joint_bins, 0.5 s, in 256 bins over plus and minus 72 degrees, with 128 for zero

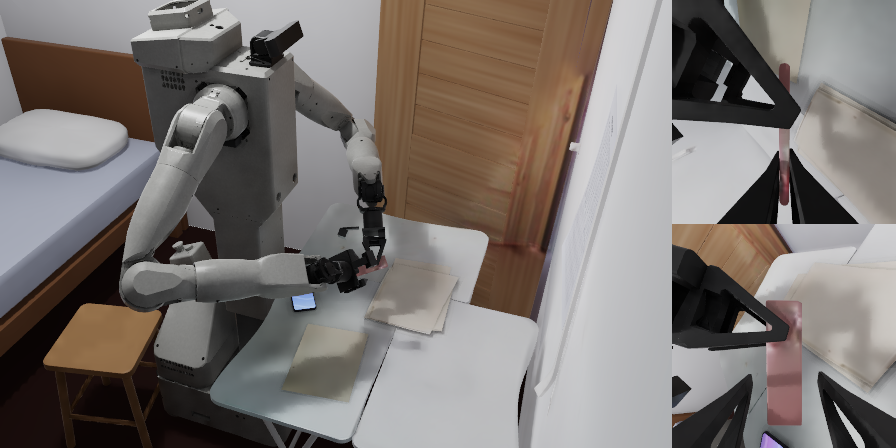R joints 5 -57 25 118 -76 -37 14, 417 -126 151, 27 83 -49, 55 -54 -63, 64. L joints 35 37 -65 -115 -48 -5 48, 452 -92 166, 29 -66 -69, -18 67 -72, 8. Camera 860 -1506 1301, -29 77 -56, 94 35 0

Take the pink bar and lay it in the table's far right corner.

128 128 128 128 129 128 129 0 128 128 128 128 128 128 128 0
